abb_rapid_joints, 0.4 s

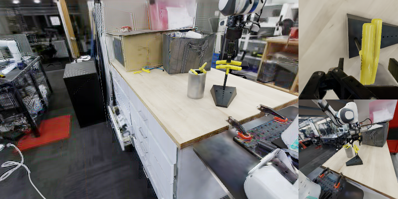R joints 2 6 -22 -133 4 137 -62, 479 -171 212, -2 0 -100, -62 78 2, 75. Camera -114 562 445, 82 -32 -48, -40 -92 -6
MoveAbsJ [2.3,5.5,-21.8,-132.8,3.5,136.9,-62.3], vmax, fine, tool0;
g_MoveTo 75.3;

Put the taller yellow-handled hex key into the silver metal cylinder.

MoveAbsJ [2.4,5.1,-21.7,-134.4,4.2,139.1,-62.8], vmax, fine, tool0;
g_MoveTo 13.4;
